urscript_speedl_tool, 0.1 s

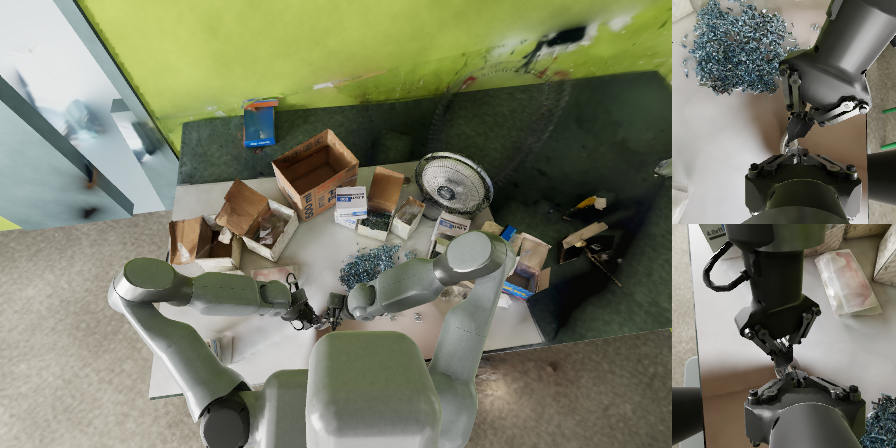R -29 1203 244, -40 92 4, 10 0 99, 2. L -38 1216 227, 48 88 -4, 30 -21 -93, 1. Camera 1288, 1 89 45, 100 -1 0

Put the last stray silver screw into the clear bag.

speedl(in_tool([0.002, 0.000, 0.019, -0.02, 0.08, -0.09]), a=5) # right
rq_move(255) # right
speedl(in_tool([0.000, 0.000, 0.000, 0.00, 0.00, 0.00]), a=5) # left
rq_move(255) # left
